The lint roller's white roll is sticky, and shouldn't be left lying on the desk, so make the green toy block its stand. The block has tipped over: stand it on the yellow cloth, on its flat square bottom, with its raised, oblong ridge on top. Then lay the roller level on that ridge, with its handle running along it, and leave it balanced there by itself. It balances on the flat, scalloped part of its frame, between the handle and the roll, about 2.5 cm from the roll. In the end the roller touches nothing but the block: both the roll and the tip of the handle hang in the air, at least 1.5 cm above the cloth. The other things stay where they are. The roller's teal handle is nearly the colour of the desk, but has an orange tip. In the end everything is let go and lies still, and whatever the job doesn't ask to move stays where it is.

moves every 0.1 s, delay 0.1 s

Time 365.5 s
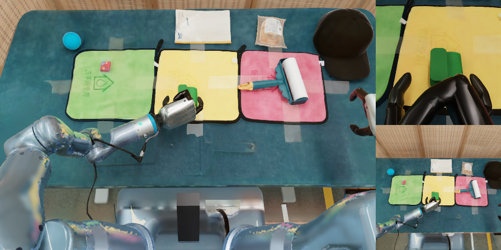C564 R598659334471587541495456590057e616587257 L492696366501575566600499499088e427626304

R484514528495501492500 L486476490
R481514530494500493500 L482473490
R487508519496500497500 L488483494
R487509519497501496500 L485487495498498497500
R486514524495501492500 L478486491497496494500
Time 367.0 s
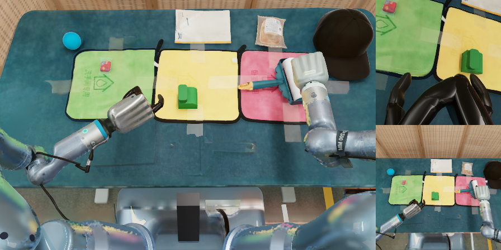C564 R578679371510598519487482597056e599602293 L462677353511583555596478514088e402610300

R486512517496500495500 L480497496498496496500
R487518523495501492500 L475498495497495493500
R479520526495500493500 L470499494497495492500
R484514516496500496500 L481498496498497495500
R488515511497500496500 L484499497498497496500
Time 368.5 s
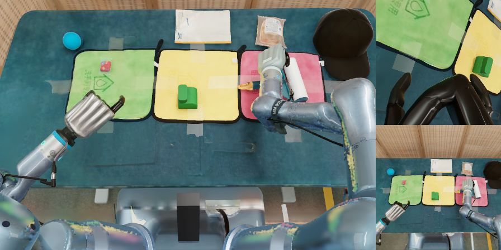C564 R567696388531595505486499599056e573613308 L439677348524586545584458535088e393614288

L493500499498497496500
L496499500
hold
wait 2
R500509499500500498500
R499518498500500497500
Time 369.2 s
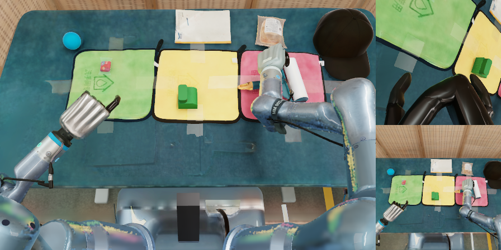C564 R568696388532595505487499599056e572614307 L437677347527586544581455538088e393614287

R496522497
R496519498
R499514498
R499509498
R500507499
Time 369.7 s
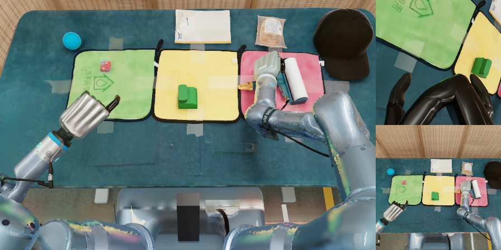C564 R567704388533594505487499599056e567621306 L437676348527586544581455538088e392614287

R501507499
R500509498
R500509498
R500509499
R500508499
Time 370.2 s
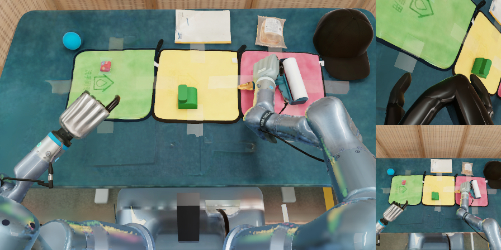C564 R567707388533594505487499599056e565623304 L437676348527586544581455538088e392614287

R499505499
R499502499
hold
hold
R501500500500500499460
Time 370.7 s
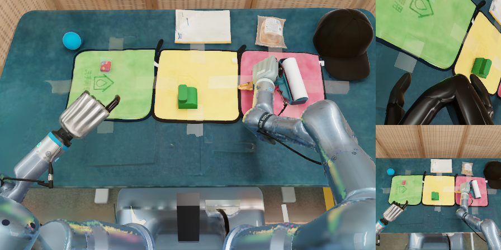C564 R567709388533594505487500599056e564625304 L437676348527586544581455538088e392614287

R501500500500500499460
R500500500500500500476
R500500500500500500485
R500500500500500500485
R500500500500500500485
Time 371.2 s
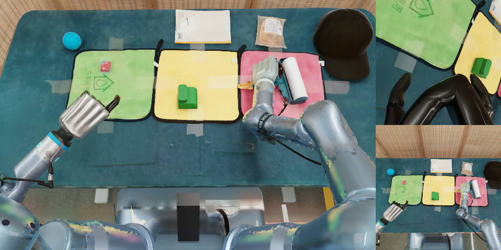C564 R567709388534594505487500599020e564624304 L437676348527586544581455538088e392614287

R497485499500499500490
R494471498500497500490
R489461499501491500490
R483459497502485499490
R476467493501481499490
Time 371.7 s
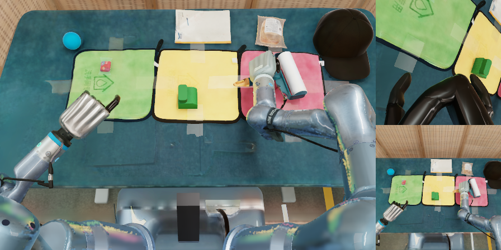C564 R560699385532594508476501597020e572615307 L437676348527586544581455538088e392614287

R473473492501481499490
R471480492501483499490
R470485492501484500490
R478489495501488500490
R477490495501487499490
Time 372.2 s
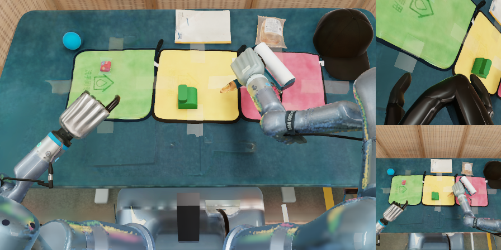C564 R545688380529594518447500585020e580604308 L437676348527586544581455538088e392614287

R471491493501485500490
R474493494500488500490
R475494494500488499490
R470494492501485500490
R474495493501487500490
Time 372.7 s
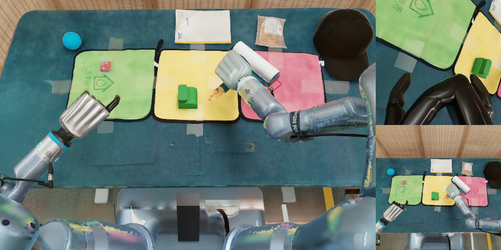C564 R532685376524594524429500570020e580600309 L437676348527586544581455538088e392614287

R475497493501487499490
R470497493501485500490
R475497494501487500490
R476499494501487499490
R471500492501485499490
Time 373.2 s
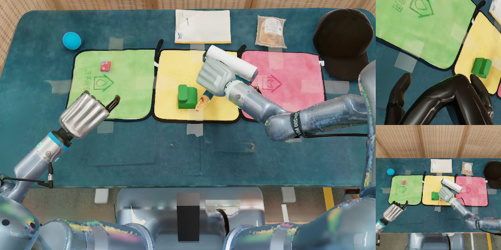C564 R518685372517594529414500551020e580599309 L437676348527586544581455538088e392614287

R476499494501488499490
R475502494501487500490
R471503493501484500490
R477502494501487499490
R481503495502488499490
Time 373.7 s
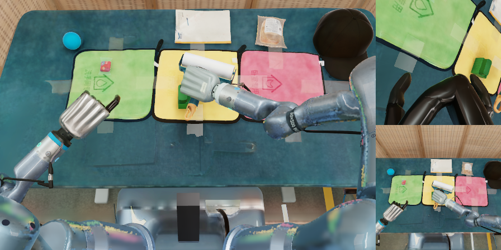C564 R504686368509594532404500529020e576600311 L437676348527586544581455538088e392614287

R482505496501488499490
R481505495502487499490
R486501498502491500490
R491503498502493500490
R492505499501493500490
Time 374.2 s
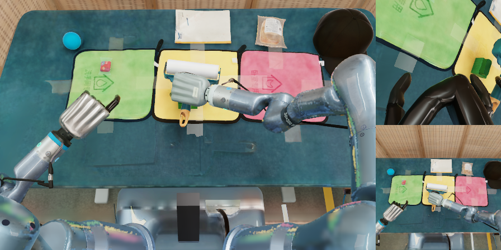C564 R497689365504594533401500512020e571601312 L437676348527586544581455538088e392614287

R493506498501494500490
R493504498501495500490
R493504498501495500490
R494503500501495500490
R493504499500495501490
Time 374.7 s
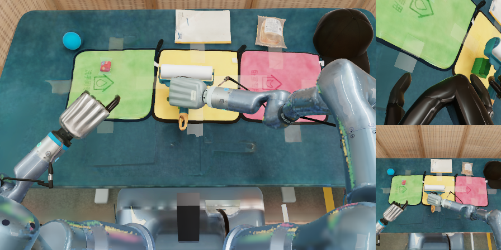C564 R494692365501594534400500502020e566603313 L437676348527586544581455538088e392614287

R495502499501496500490
R497500499
R498498500
R499498501
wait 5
R500502501500500501490
R500505502500499501490
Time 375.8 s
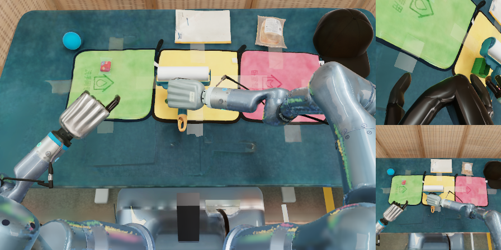C564 R493693365499594534400500498020e564605313 L437676348527586544581455538088e392614287

R500509501
R500509500
R499508499
R500508499
R500508499
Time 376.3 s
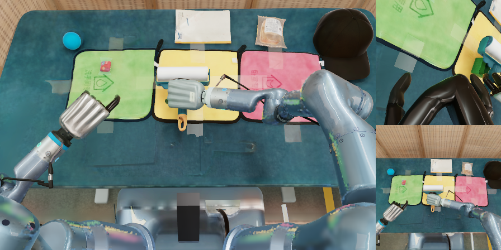C564 R493696366499594535400499497020e562608312 L437676348527586544581455538089e392614287

R500506499
R500504498
R501504499
R501505499
R500505499
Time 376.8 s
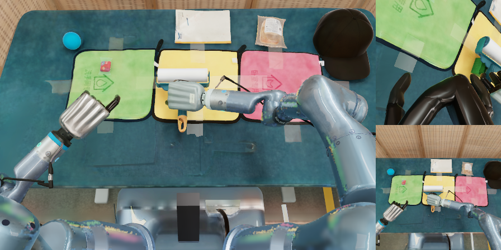C564 R493698366499594535400499497020e561611312 L437676348527586544581455538089e392614287

R500503498
R500500500
hold
hold
hold
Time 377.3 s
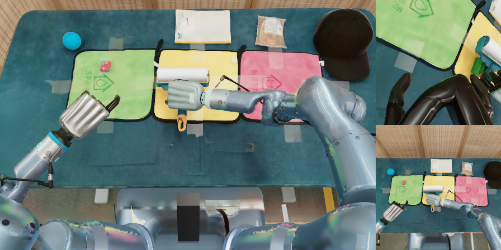C564 R492698366498594534400499497020e561611312 L437676348527586544581455538089e392614287

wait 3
R500502499501500500537
R500502500501500500537
R500502499499500501523
R500501500499500501507
R502486499500500500505
R504471498
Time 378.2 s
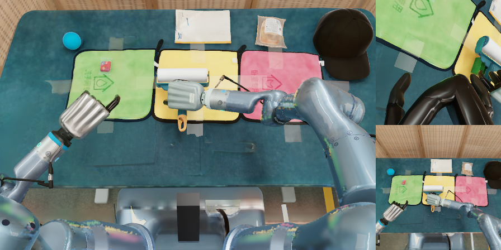C564 R492697365498594534400499497044e562610312 L437676348527586544581455538089e392614287

R514454502
R523448501
R532450500
R537455499
R525475499
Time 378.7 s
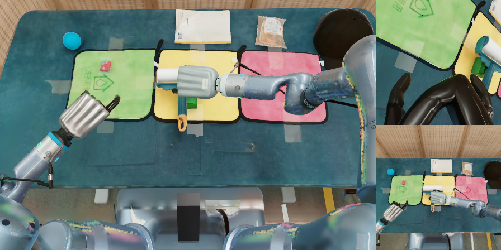C564 R502675363497594534400498497044e572589313 L437676348527586544581455538089e392614287

R510493501
R501502498
R501502499
hold
hold
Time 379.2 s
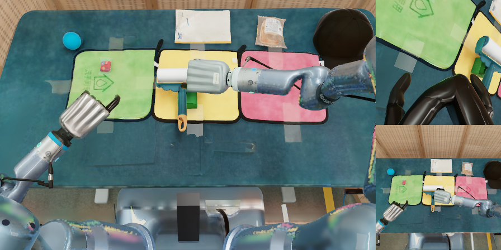C564 R506671364498594535400499497044e576583312 L437676348527586544581455538089e392614287

hold
hold
hold
hold
hold
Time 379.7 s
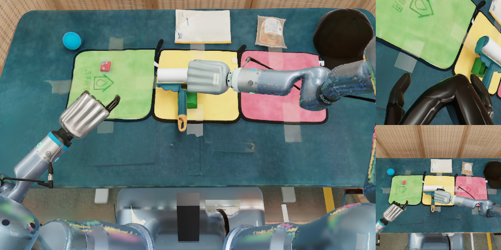C564 R506671363498594535400499497044e576583312 L437676348527586544581455538089e392614287

hold
hold
hold
hold
hold
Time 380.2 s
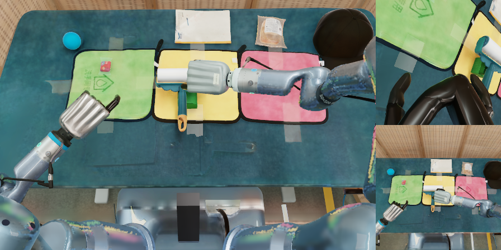C564 R506671363498594535400499497044e576583312 L437676348527586544581455538089e392614287

done
